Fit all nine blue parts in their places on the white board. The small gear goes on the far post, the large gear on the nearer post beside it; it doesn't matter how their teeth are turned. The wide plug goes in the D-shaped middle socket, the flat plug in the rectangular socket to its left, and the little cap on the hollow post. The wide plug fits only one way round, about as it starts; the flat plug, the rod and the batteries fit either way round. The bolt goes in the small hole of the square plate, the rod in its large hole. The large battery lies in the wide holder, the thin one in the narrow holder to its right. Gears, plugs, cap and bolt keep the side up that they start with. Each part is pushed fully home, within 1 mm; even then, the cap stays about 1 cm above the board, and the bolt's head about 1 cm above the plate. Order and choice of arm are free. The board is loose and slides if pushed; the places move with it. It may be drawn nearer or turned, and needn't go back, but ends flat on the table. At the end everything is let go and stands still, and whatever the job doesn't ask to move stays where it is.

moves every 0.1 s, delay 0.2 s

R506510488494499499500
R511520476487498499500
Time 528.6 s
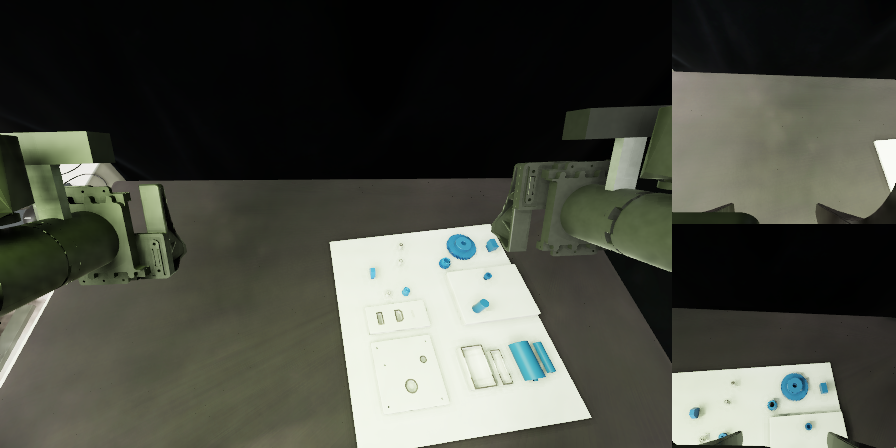C556 R566586305497565576600498506072 L440588295496567574600499506073

R516533461480496498491
R520538455477495498491
R521543451475493498491
R521549447472492498500
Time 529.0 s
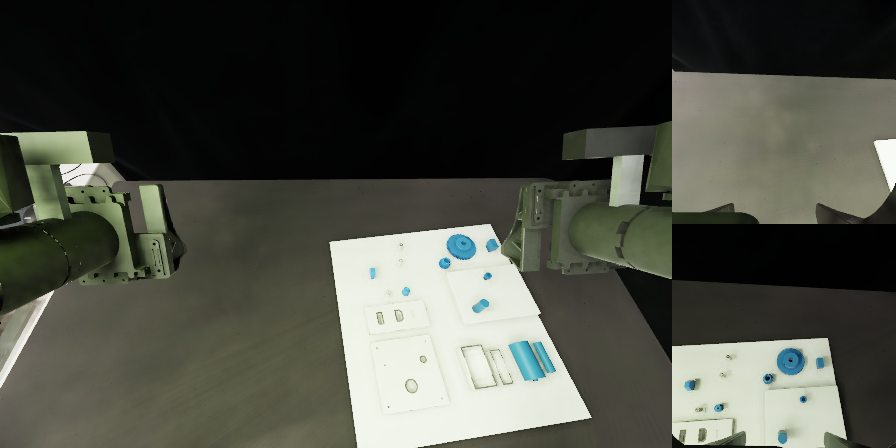C556 R569592297497576565600498507063 L440588295496567574600499506073

R520551447471491498489
R519551448470491498500
R518551452478493499500
R518549454486495500500
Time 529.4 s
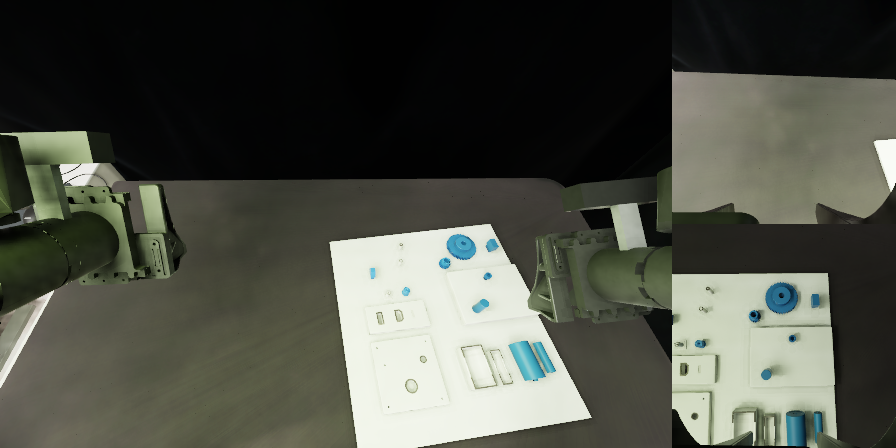C556 R577604281497591542599497512052 L440588295496567574600499506073

R514539462492496501500
R509526472497496501500
R503517484498496501500
R499513488498497501500
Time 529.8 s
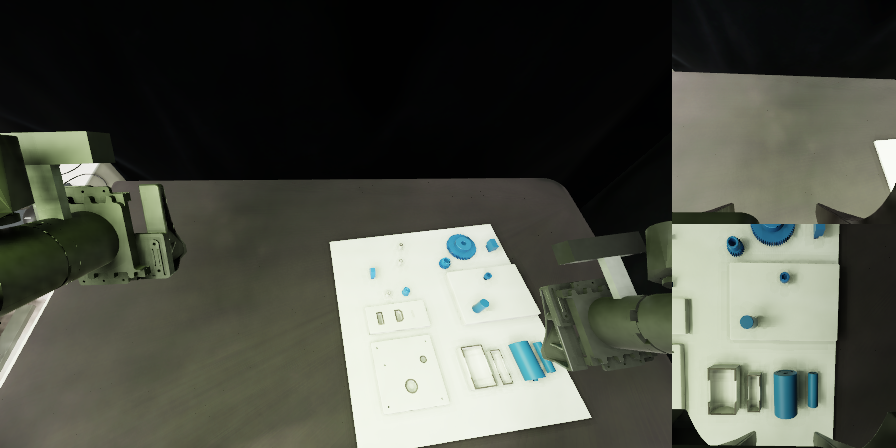C556 R584616268497596529599498515049 L440588295496567574600499506073

R497510491497498501500
R497509491497499502500
R497509492497500502500
R497509492497500502500
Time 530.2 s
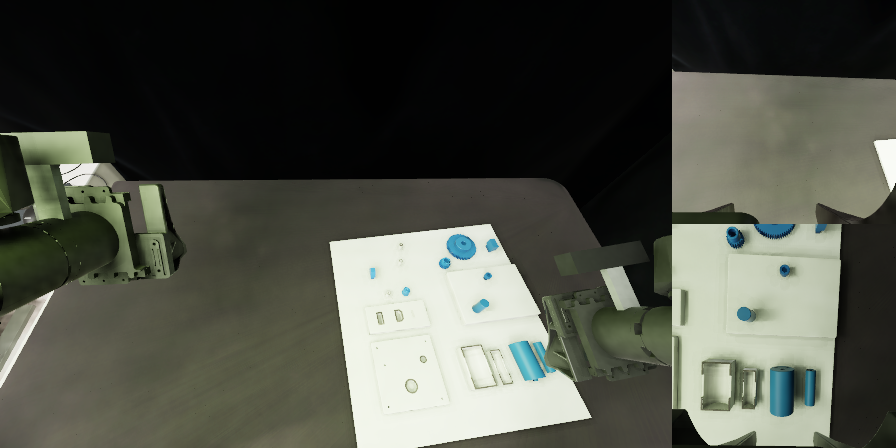C556 R585618267497595530598497518049 L440588295496567574600499506073

R498508493497500501500
R499504496
R500502498
hold
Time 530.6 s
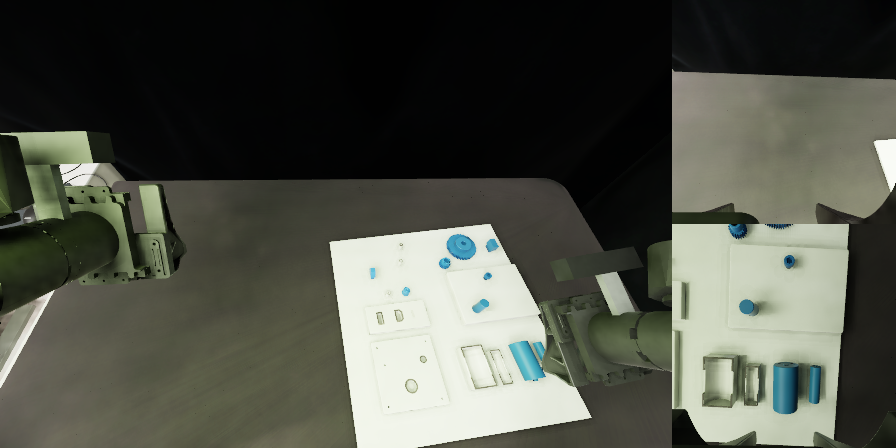C556 R584620265496596528598499518049 L440588295496567574600499506073

hold
R499514502500500500505
R499526506500500500505
R498522503
R497521502497500501500
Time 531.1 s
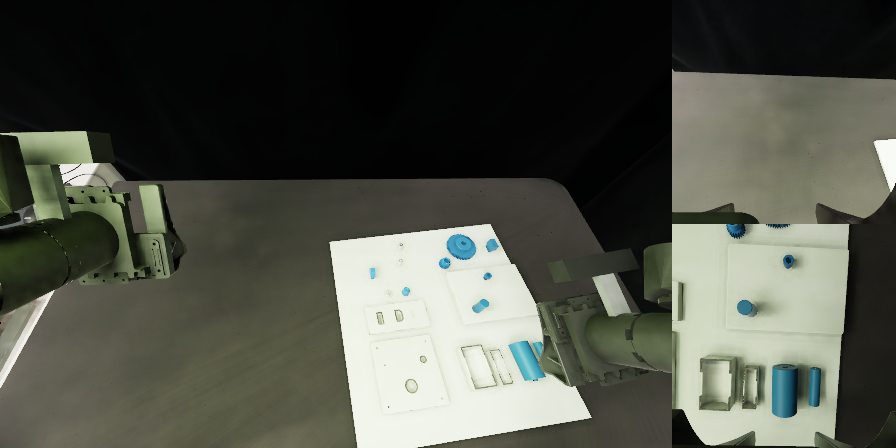C556 R585622266496596529598498518052 L440588295496567574600499506073

R498521505
R498516504
R496515501497501501500
R497514504
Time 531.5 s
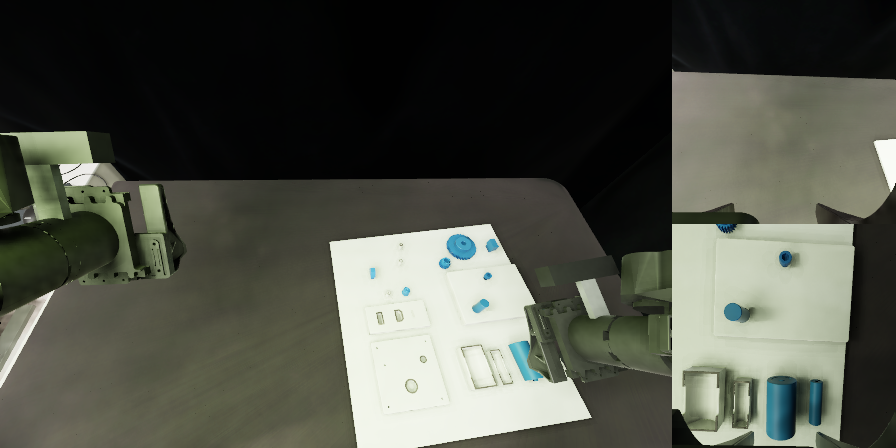C556 R585628268497595530598498518053 L440588295496567574600499506073

R496516504
R496516502
R496514502
R497509501
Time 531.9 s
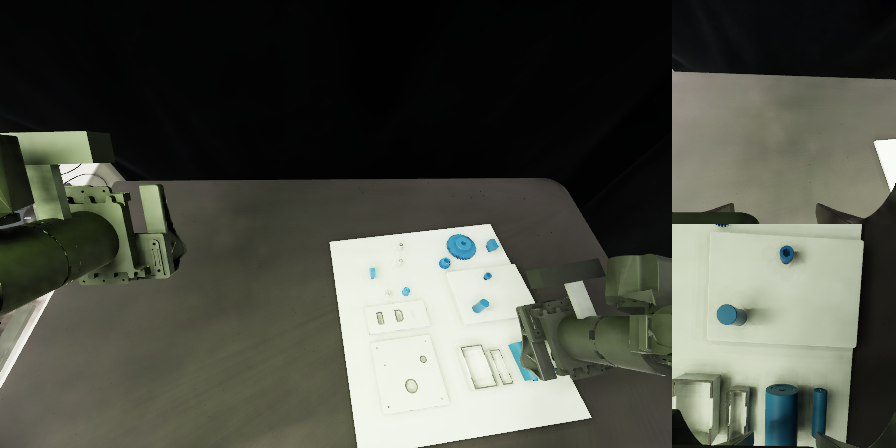C556 R585633269496596529598498519053 L440588295496567574600499506073

R497508501
R498509502
R497511502
R497511501
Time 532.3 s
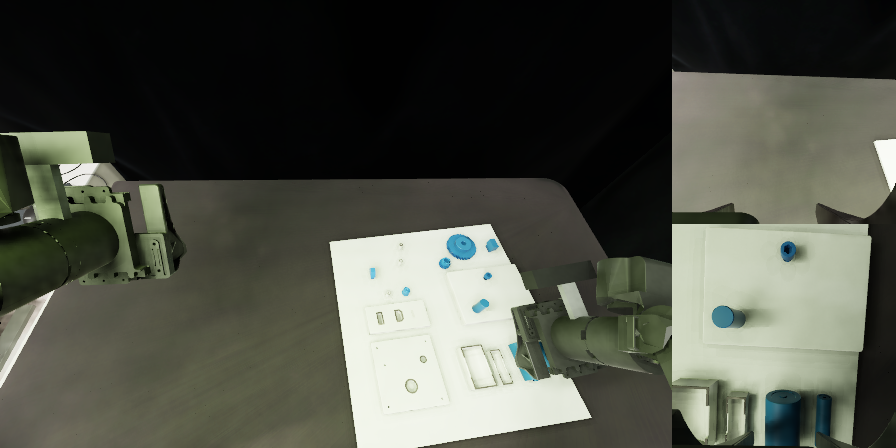C556 R584635269496596529598499519053 L440588295496567574600499506073

R497508500
R498505500
R498504500
R498504501
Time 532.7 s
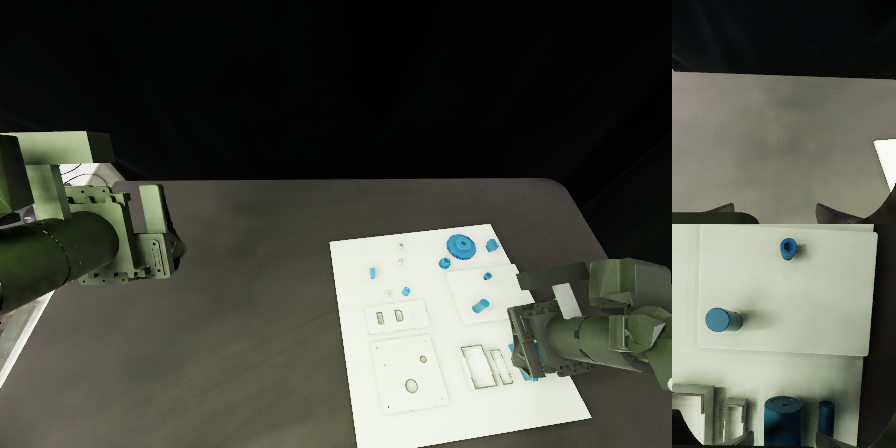C556 R584638270496596529598499519053 L440588295496567574600499506073

R498504500
R498504500
R498502500
hold
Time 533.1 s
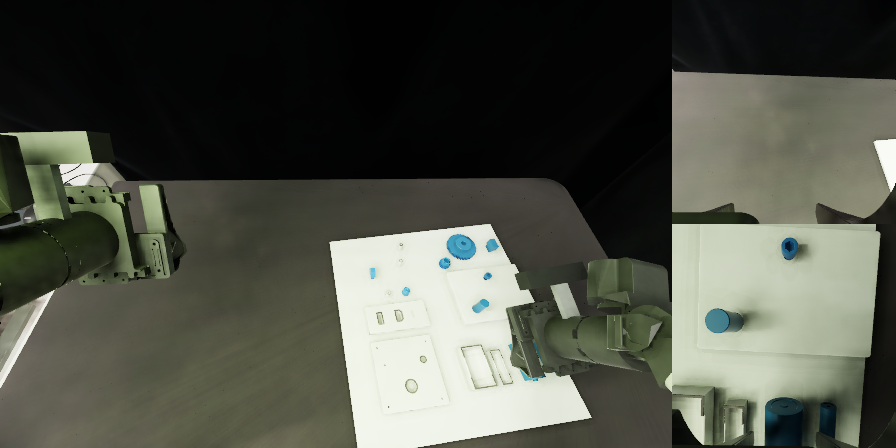C556 R584638270495596528598499519053 L440588295496567574600499506073

hold
hold
hold
R501500500500500500460
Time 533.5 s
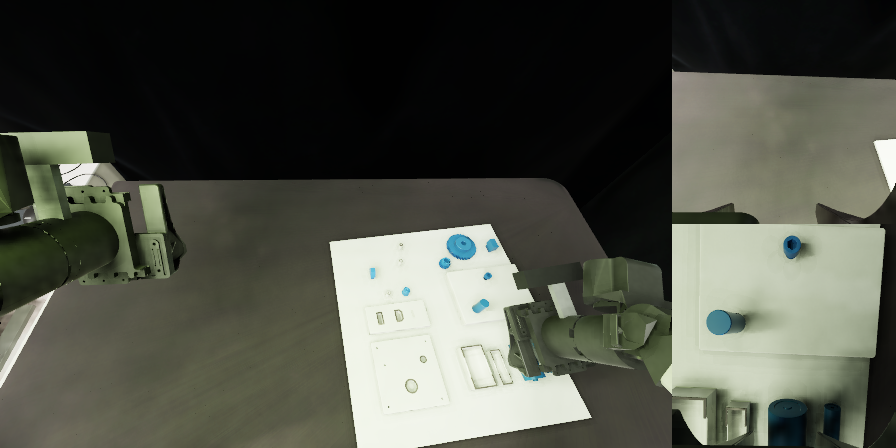C556 R583639270495596527598500518053 L440588295496567574600499506073

R501500501500500500460
R500500501500499500461
R501500500500499500471
R501500500500499500471
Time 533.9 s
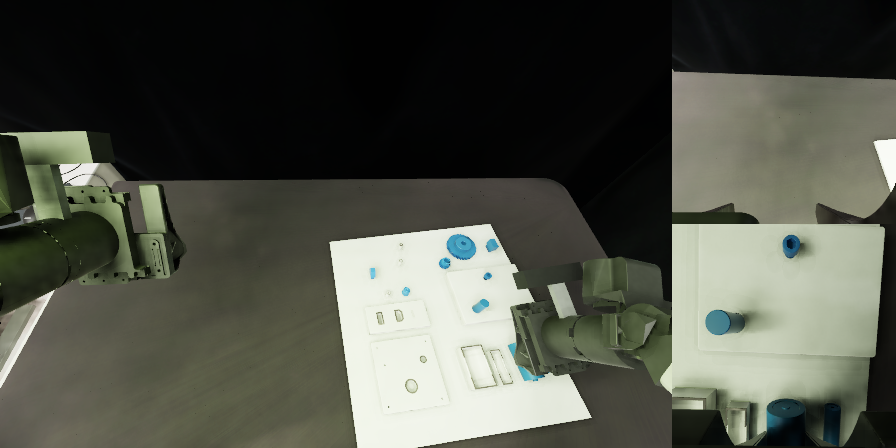C556 R583639270495596527598500517030 L440588295496567574600499506073

R501500501500499500471
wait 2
R501496501
R500493501
R500486501
R501480501
R502472506503500499490
R503465510505500498490
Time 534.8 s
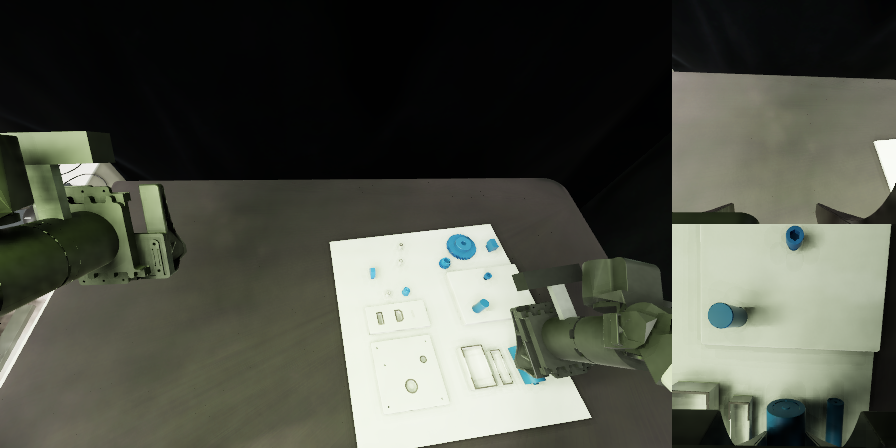C556 R583638268494597524598501517029 L440588295496567574600499506073

R490464510505500498490
R477466509504501498490
R478474507504502499490
R474482506503506500490
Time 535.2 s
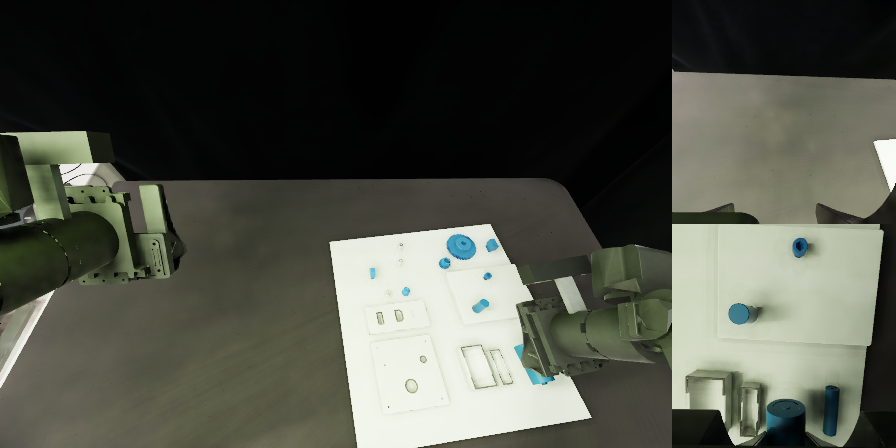C556 R581631268494597522598501520029 L440588295496567574600499506073

R472488504502507500490
R468489503501507500490
R473490503502508500490
R484490504502508500490
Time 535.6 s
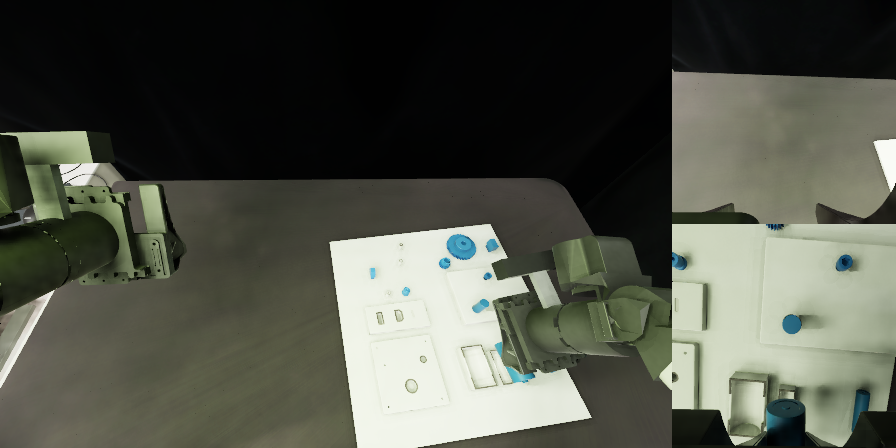C556 R571629268494598521598501521029 L440588295496567574600499506073

R489494505503507500490
R491498505503505500490
R490501504503504500490
R492503502502503501490
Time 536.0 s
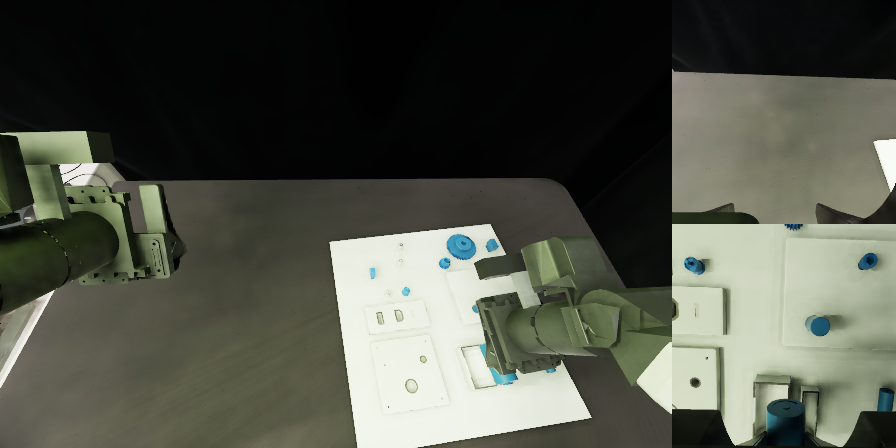C556 R565629268496598520598501517029 L440588295496567574600499506073

R493506498500503501490
R494506497
R495507497
R496508498
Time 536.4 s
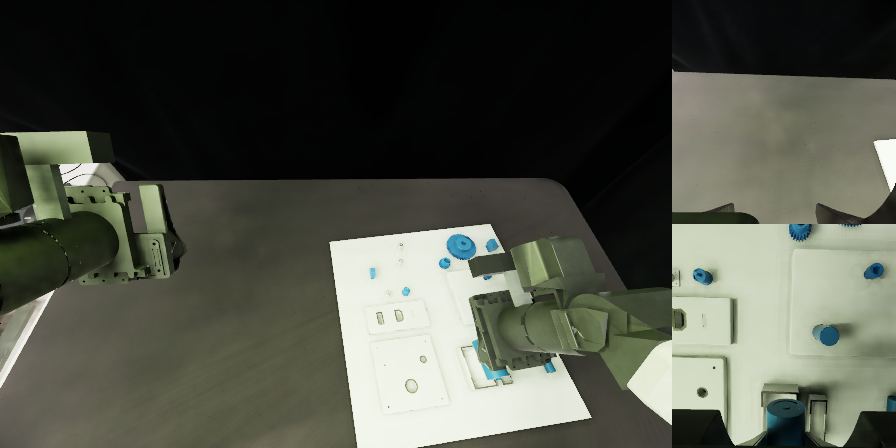C556 R563630269496597523599501516029 L440588295496567574600499506073

R497507497
R497505497
R498502497
R498501498
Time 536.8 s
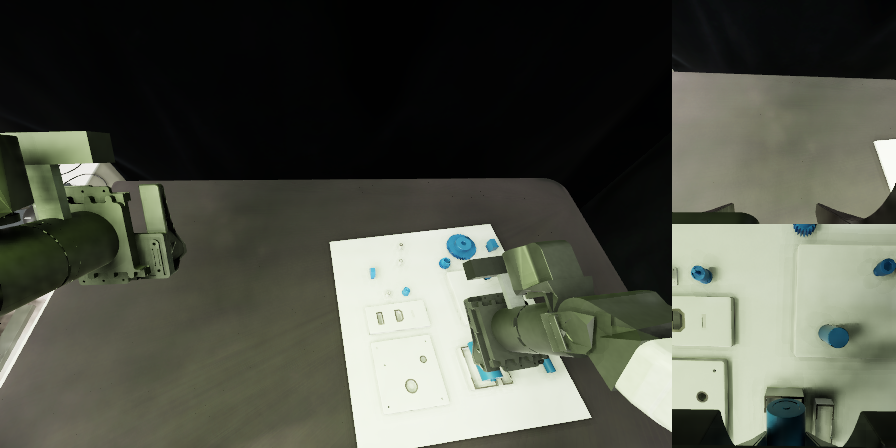C556 R562632269495597522599501516029 L440588295496567574600499506073

R499501498
R499500498
hold
hold
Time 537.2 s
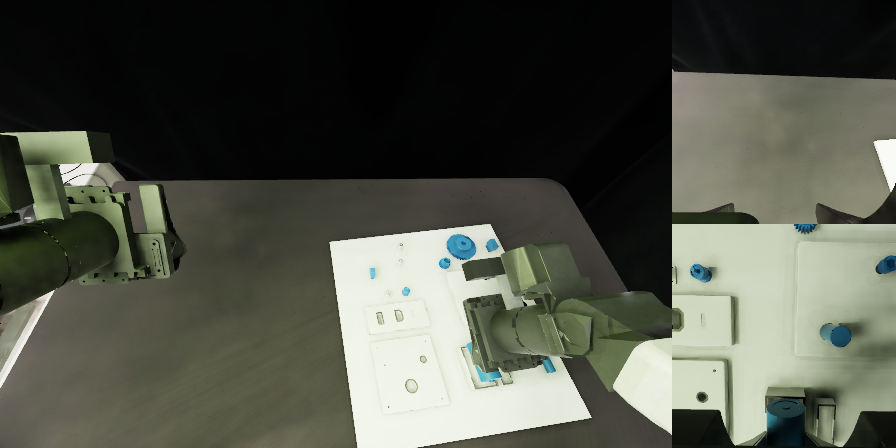C556 R562632268496597522599501515029 L440588295496567574600499506073

hold
hold
R500500499
R500502498499500499490
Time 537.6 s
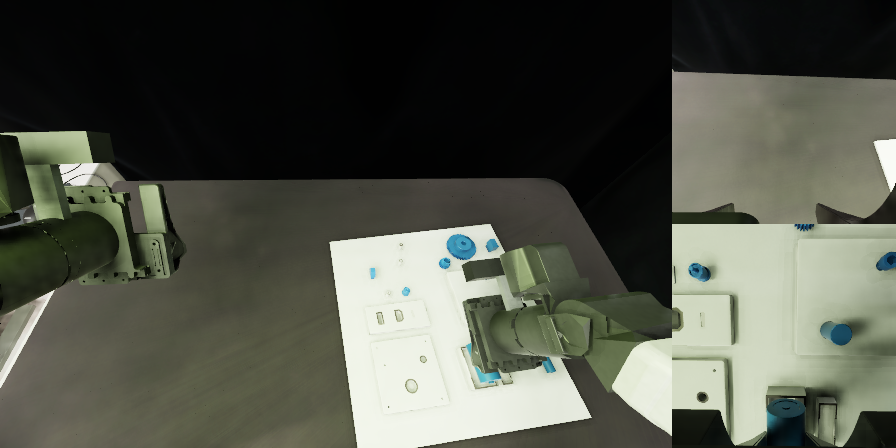C556 R562633268496598522599501514029 L440588295496567574600499506073

R500503498498500499490
R500503499
R500504498497500500490
R500506497496500500490
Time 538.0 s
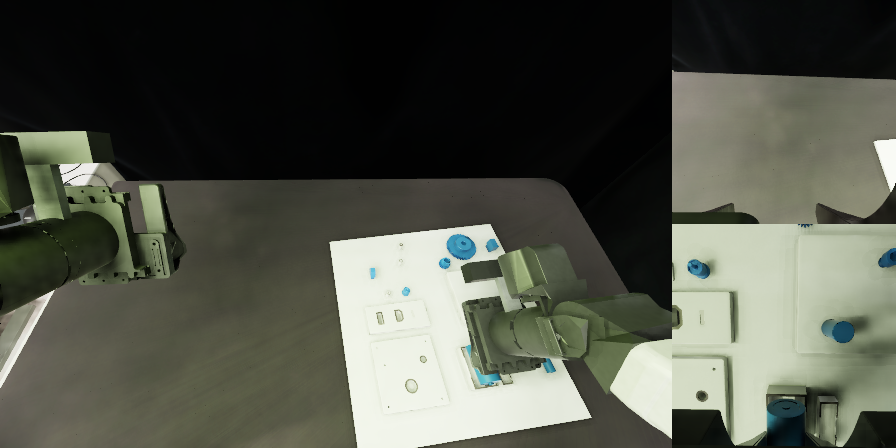C556 R562633268496598521599501514029 L440588295496567574600499506073

R500507497496500500490
R500506497496500500490
R500505498496500500490
R500504499
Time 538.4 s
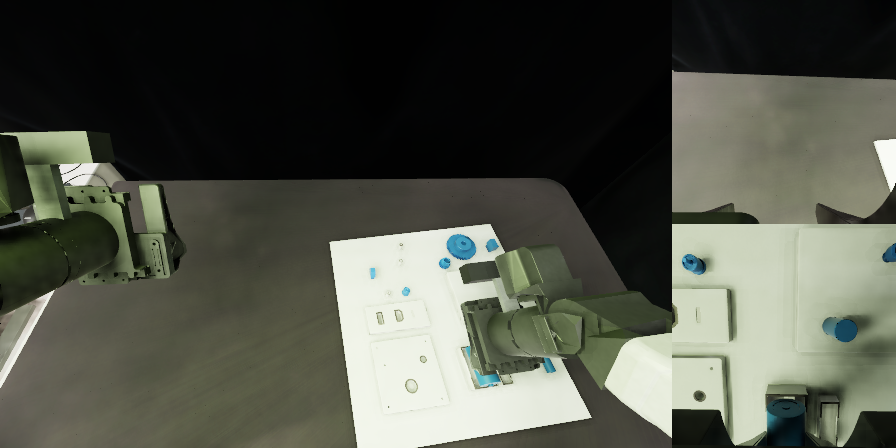C556 R562634267497598519599501514029 L440588295496567574600499506073

R500502499
R500502499
R500502500
R500502501499500500490
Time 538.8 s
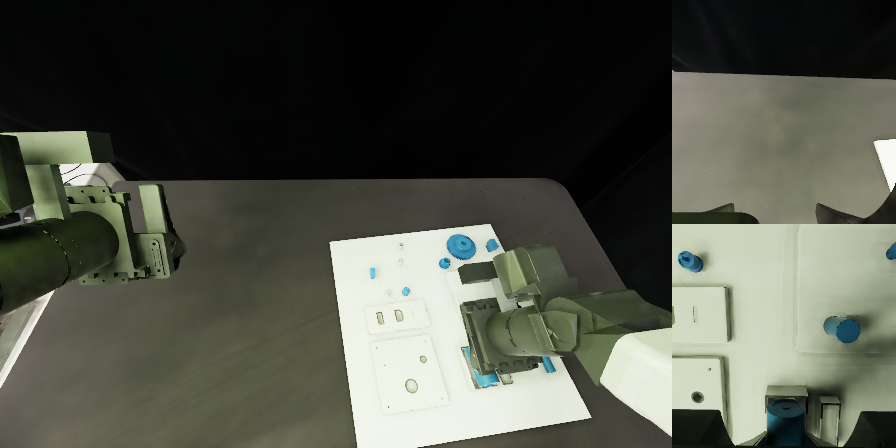C556 R562635267497598518599501514029 L440588295496567574600499506073

R500501502
R500500503
R500500503
R500499503
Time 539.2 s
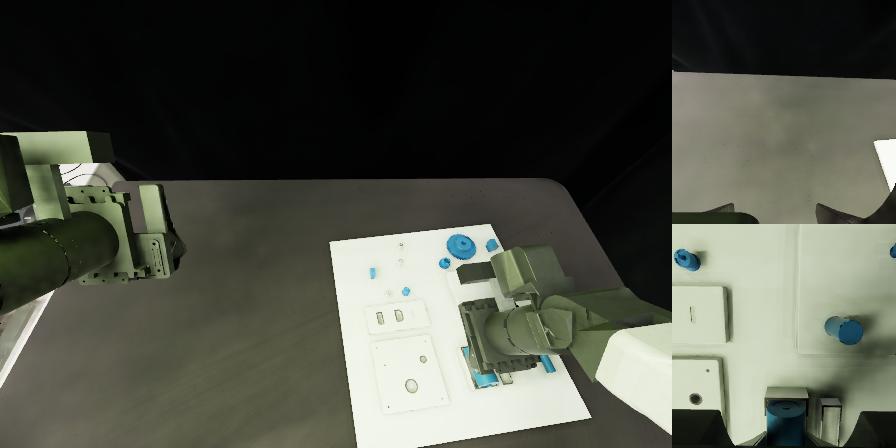C556 R562636267497599517599501514029 L440588295496567574600499506073

R500499503
R500498503
R500498503
R500498503
R500498503
R500498503
R500498502
R499498502
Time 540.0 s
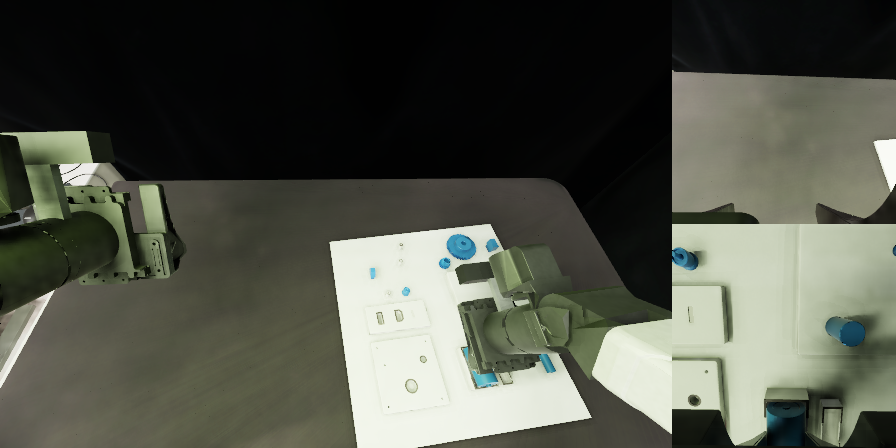C556 R562636267497599516599501514029 L440588295496567574600499506073

R499498502
R500498502
hold
hold
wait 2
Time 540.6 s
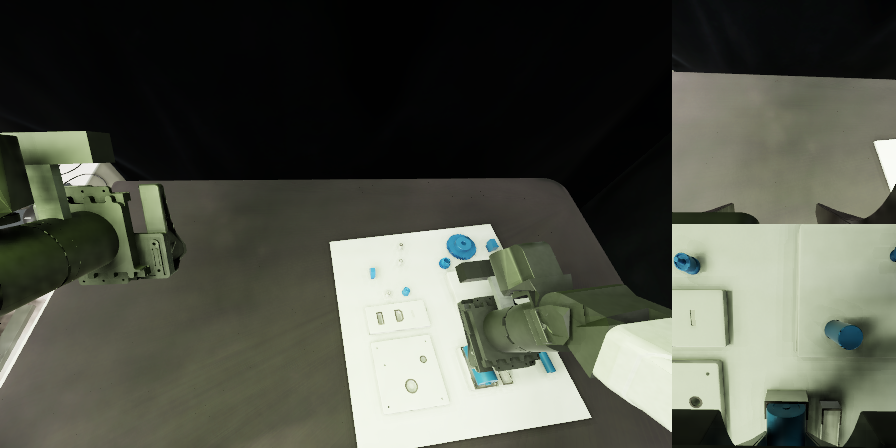C556 R562636268497599517599501514029 L440588295496567574600499506073

R500502499505499500490
R500503498509500500490
R501507497509500500490
R501509497506500500490
R501510497
R501508497
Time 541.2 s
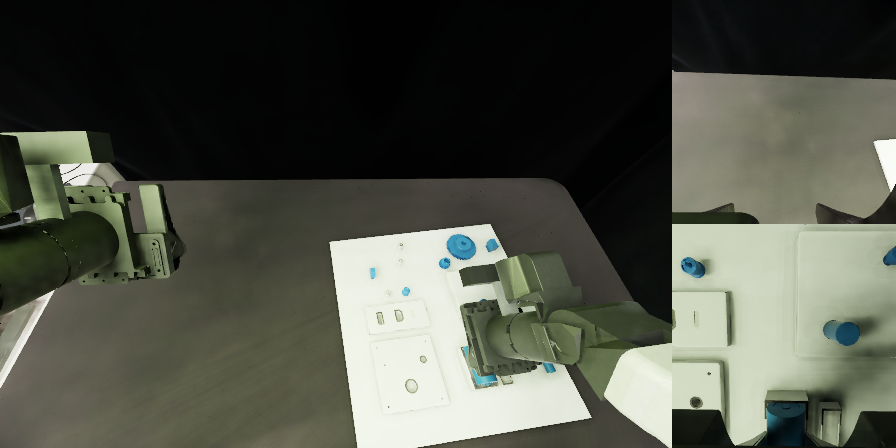C556 R562636268496597523599501514029 L440588295496567574600499506073

R501506497
R501505497
R501505497
R501503497
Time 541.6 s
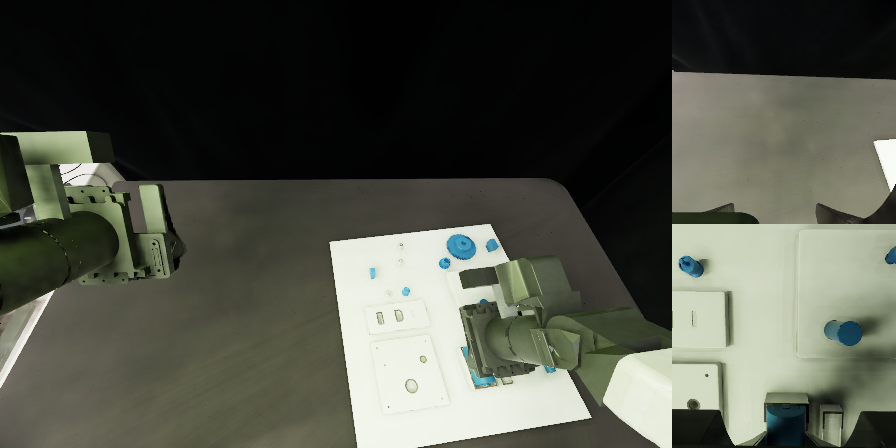C556 R562637268496597525599501514029 L440588295496567574600499506073

R501502498
R501502497
R501502498
R501502498
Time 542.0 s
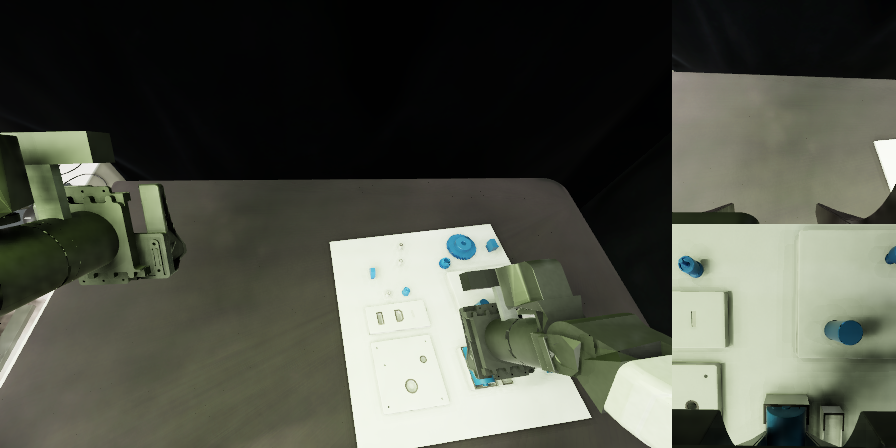C556 R562638268496596526599501514029 L440588295496567574600499506073

R501502498
R501502498
R501502498
R501502498
R501502498
R500500499499500499514
R500499500499500499507
R500498500499500500515
R501497500499500500508
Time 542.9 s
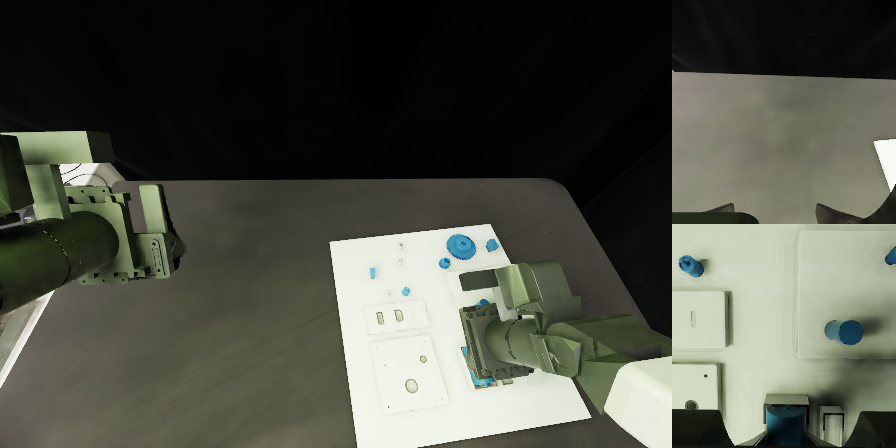C556 R562638268496596526599500515033 L440588295496567574600499506073

R501494500499501500507
R503491501
R503484501
R502477504
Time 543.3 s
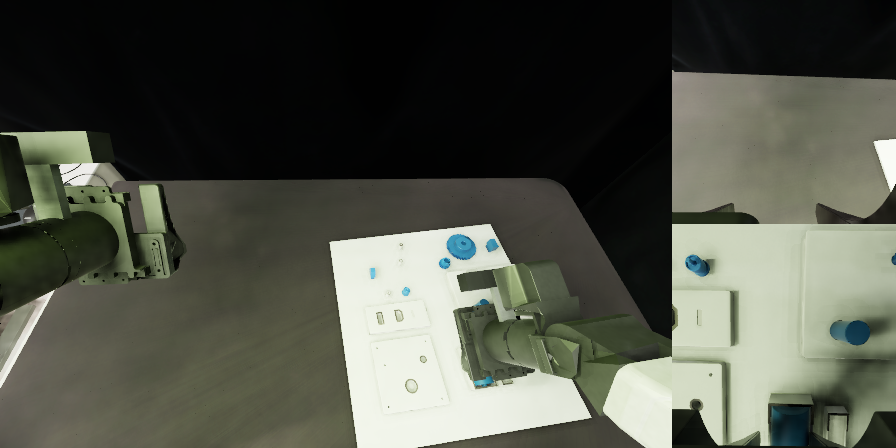C556 R561638267495596526599501515042 L440588295496567574600499506073

R499467511504500501500
R498459516507500502500
R508459515507500502500
R519462513506500501500
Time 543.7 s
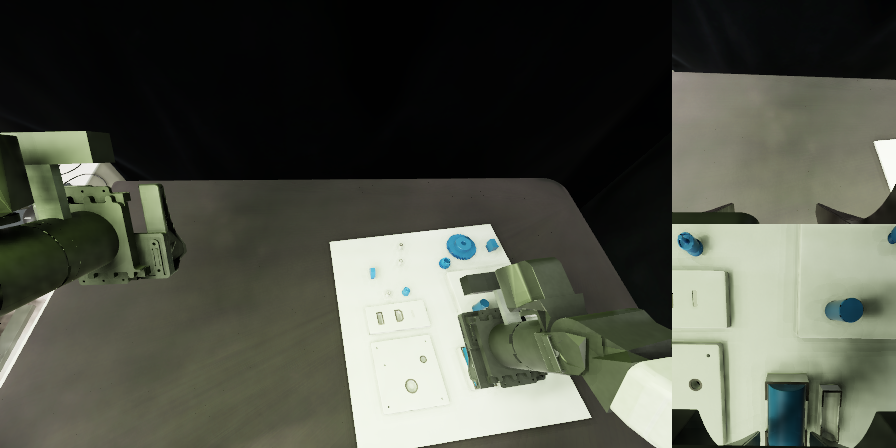C556 R562634264498598520599499515042 L440588295496567574600499506073

R540475511506498501496
R554486510506496501500
R560493508505493501494
R558495508506490501500
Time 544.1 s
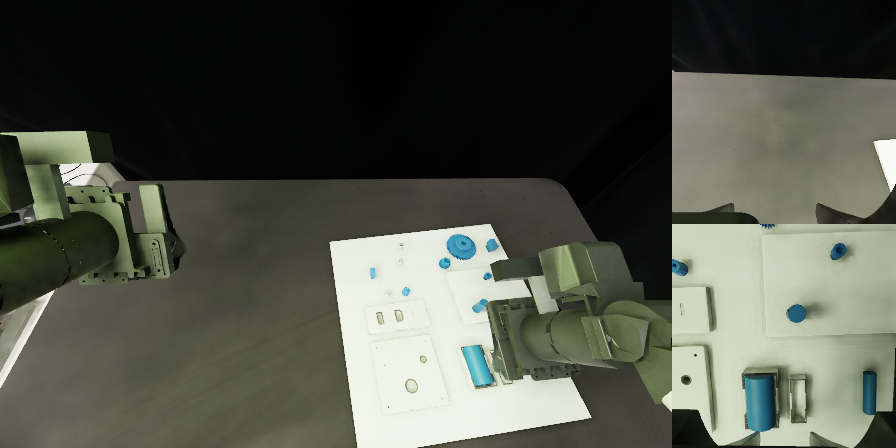C556 R572627265500597522600498509039 L440588295496567574600499506073

R546496511506489502500
R537494513506489501500
R521491515507490501500
R510489516507492501500
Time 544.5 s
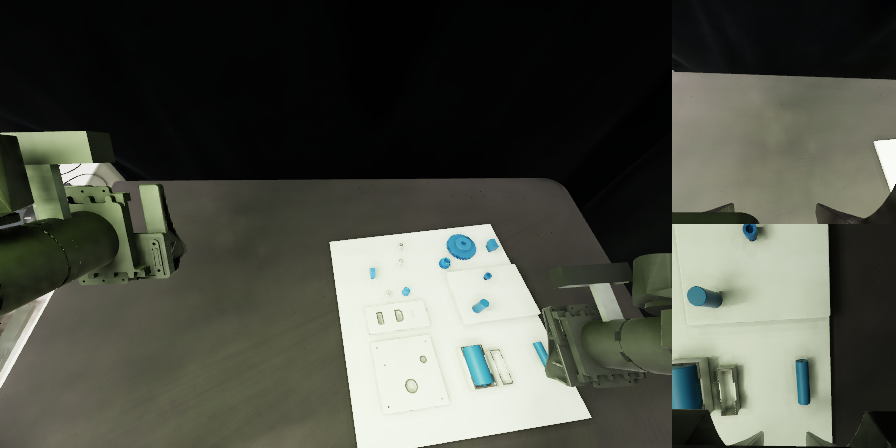C556 R590629264500598522600498509036 L440588295496567574600499506073

R504489515506494501500
R504489515506497501500
R504489514505498501500
R503489514505499501500
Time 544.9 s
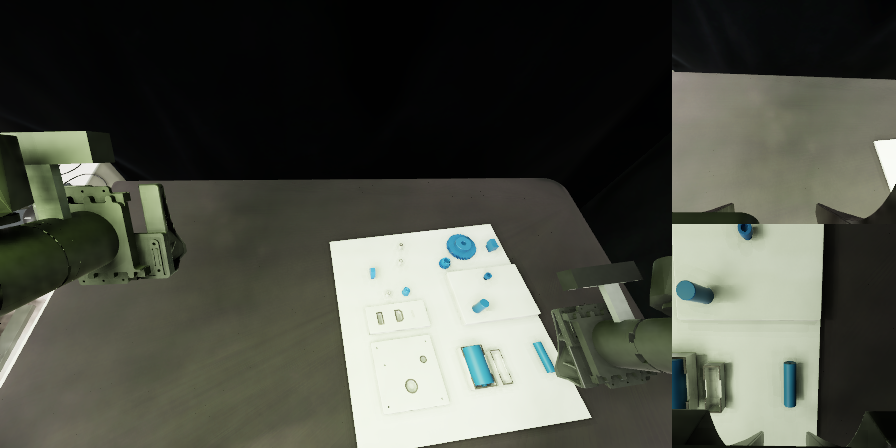C556 R593629264498597523599498515036 L440588295496567574600499506073

R502491510504499501500
R500496504
hold
hold
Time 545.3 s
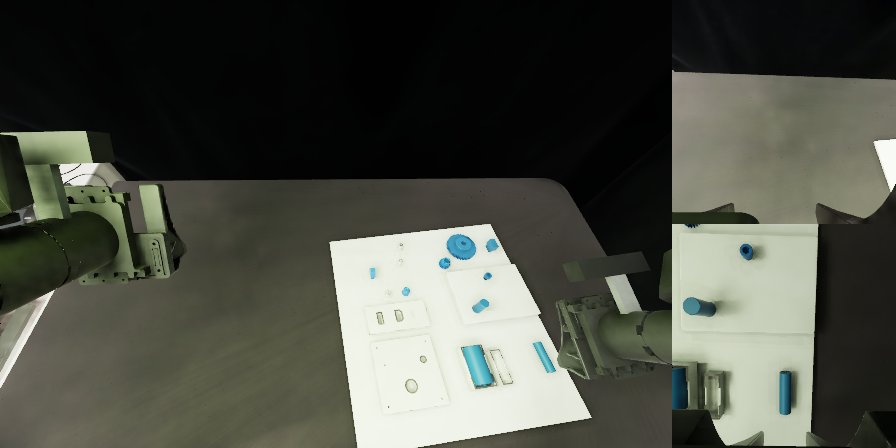C556 R594626268497596527599498516036 L440588295496567574600499506073

hold
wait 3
R500511502
R499521505
R499520504
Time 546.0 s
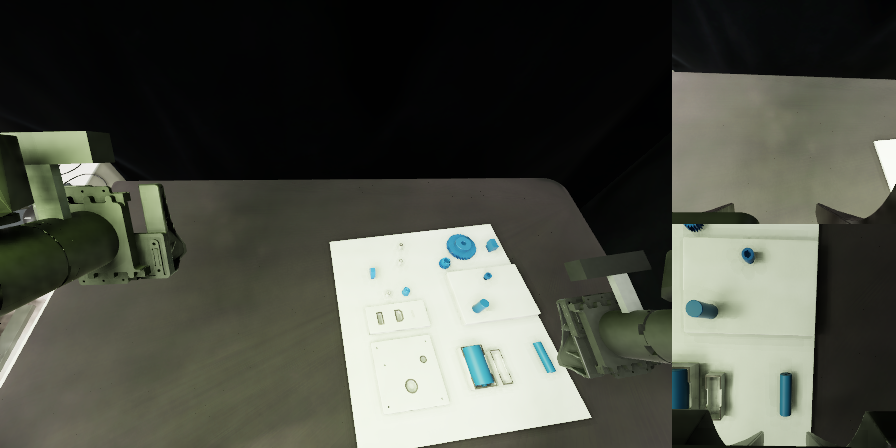C556 R594626268497596528599499516036 L440588295496567574600499506073

R494522496497500501500
R494522495497501501500
R494523497497501501500
R493524496497501502500
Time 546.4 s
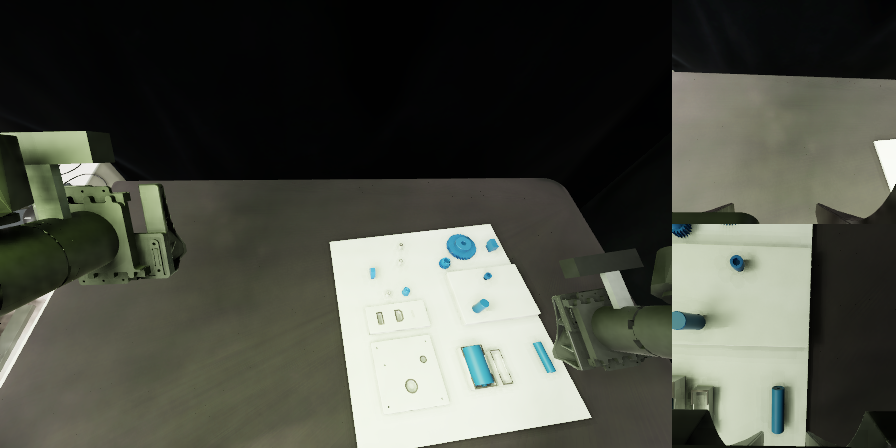C556 R596630271498595530599497516036 L440588295496567574600499506073

R493523495497501501500
R492520495497501501500
R492518494496501501500
R493518494497501501500
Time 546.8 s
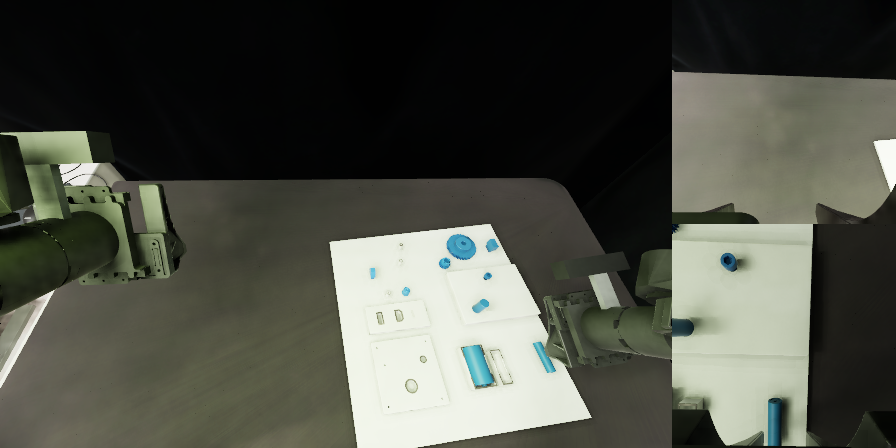C556 R596634273498595531599497516036 L440588295496567574600499506073

R493518494497501501500
R493518494497501501500
R493516493496501501500
R493513492496501501500
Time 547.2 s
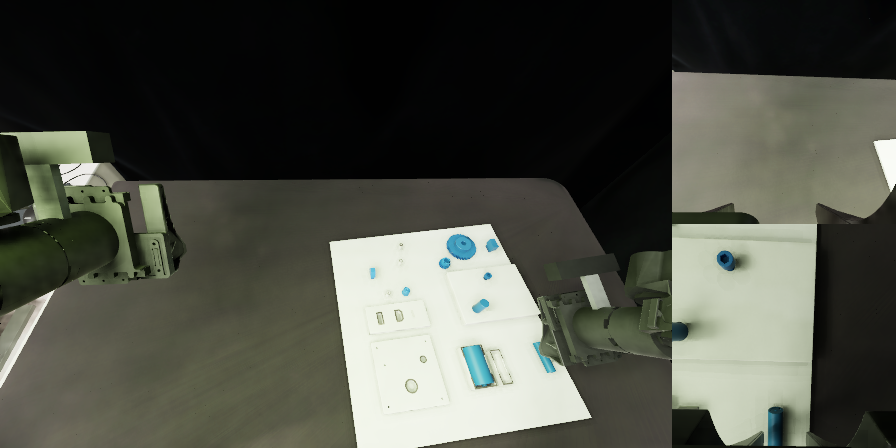C556 R595637274498595531599497517036 L440588295496567574600499506073

R493510492497501501500
R494509492497502501500
R494509492497502501500
R495507494
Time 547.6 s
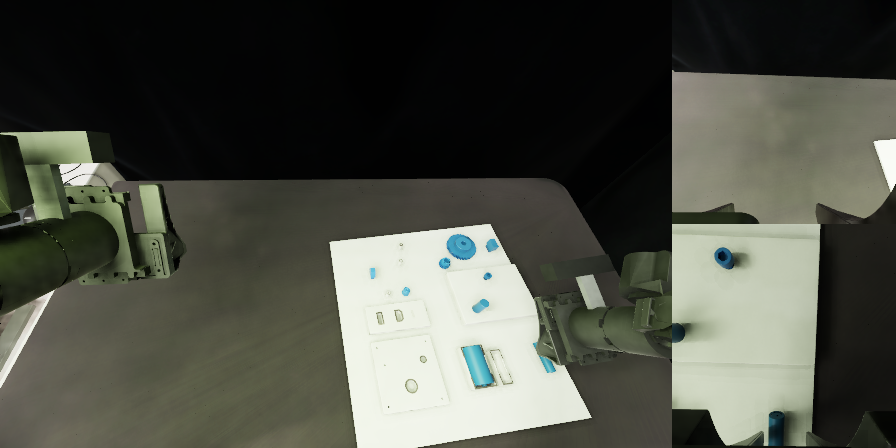C556 R595639274497595530599498517036 L440588295496567574600499506073

R497504497
R500502498
hold
hold
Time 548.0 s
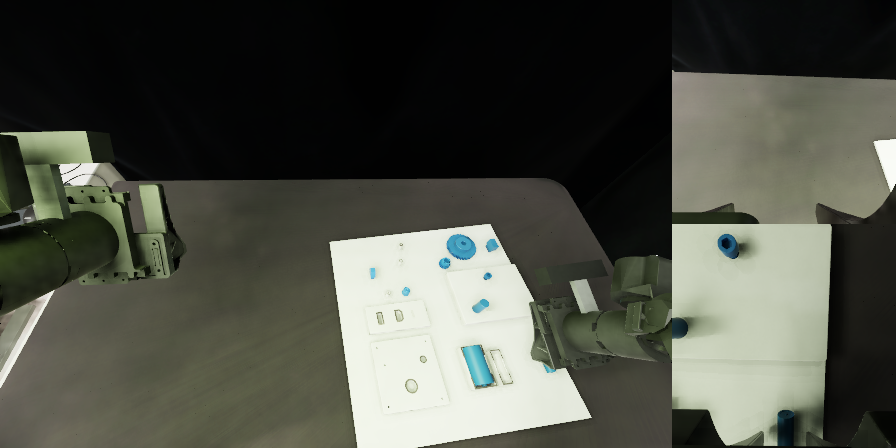C556 R593641272496596528599500515036 L440588295496567574600499506073

hold
hold
R500500500500500499464
R500500500500500500464
R500500500500500500479
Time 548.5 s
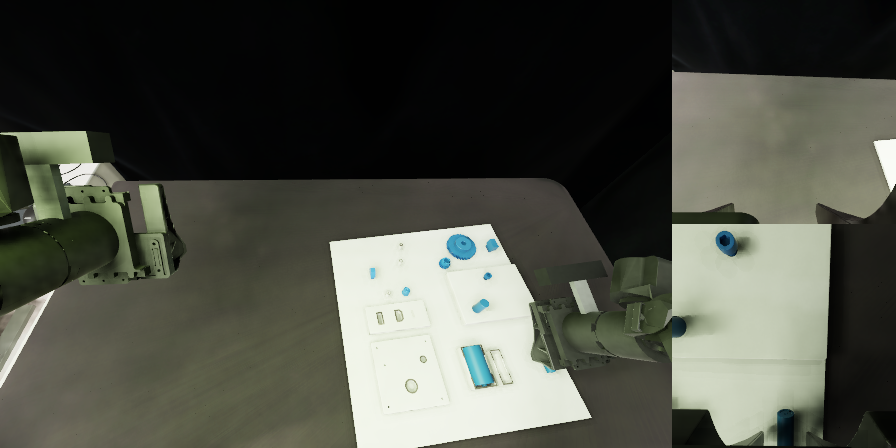C556 R594641272496596528599499515028 L440588295496567574600499506073

R500500500500499500489
R500500500500499500489
R500500500500499500489
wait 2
R500496500
R500493500
R500486501
R501480502
R503471506503500499490
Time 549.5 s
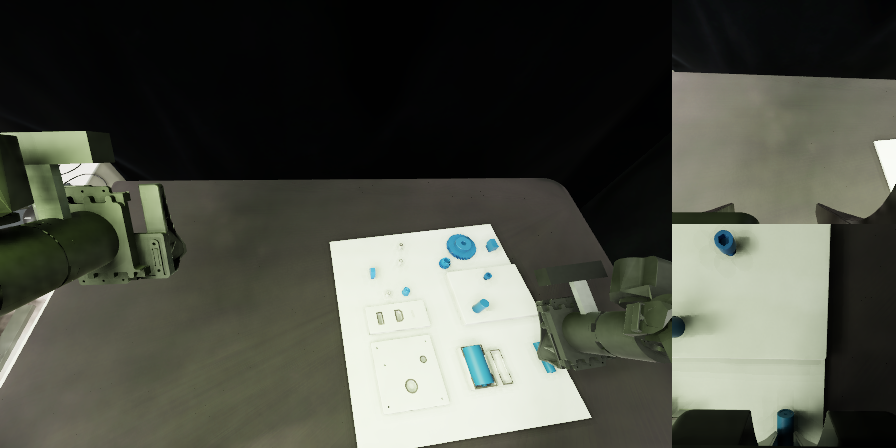C556 R593641271496596527599500515012 L440588295496567574600499506073

R506463512506500497490
R497460512506500497490
R488461509505500497490
R474472505503501498490
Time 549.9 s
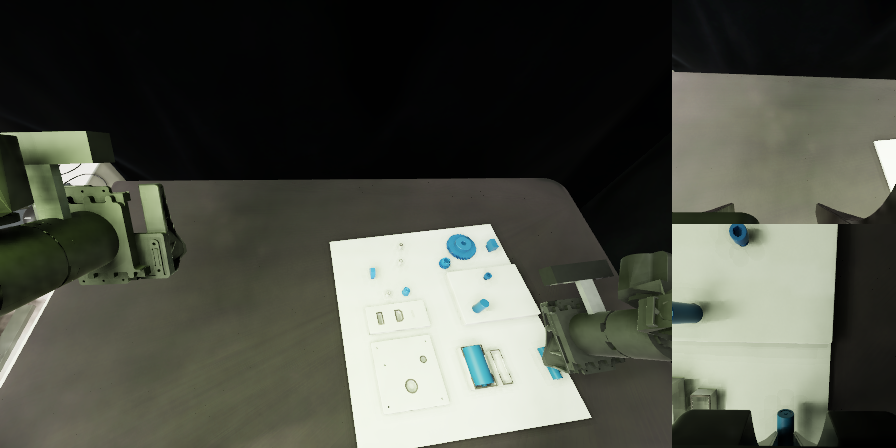C556 R592636269494597523599502515012 L440588295496567574600499506073

R468480503503503498490
R468487501502505499490
R473497498501506499490
R478505495499506500490
